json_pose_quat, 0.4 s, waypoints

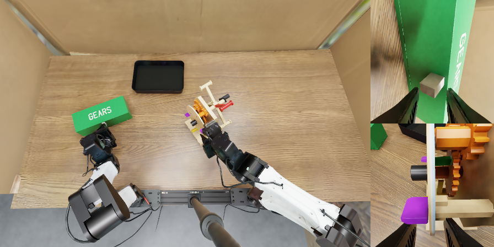R 240 -42 158, 67 41 -62, 52 -85 0, 29. L 299 405 75, 81 30 -50, 47 19 86, 32. Camera 33 34 893, 33 1 -94, -1 -100 -1
{"right": {"position": [0.240, -0.042, 0.158], "rotation": [0.118, -0.867, -0.244, -0.417], "gripper": 0.029}, "left": {"position": [0.299, 0.405, 0.075], "rotation": [0.288, 0.491, 0.714, 0.407], "gripper": 0.032}}

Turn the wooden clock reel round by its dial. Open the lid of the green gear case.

{"right": {"position": [0.245, -0.039, 0.140], "rotation": [0.117, -0.871, -0.254, -0.403], "gripper": 0.028}, "left": {"position": [0.307, 0.410, 0.070], "rotation": [0.279, 0.487, 0.718, 0.412]}}
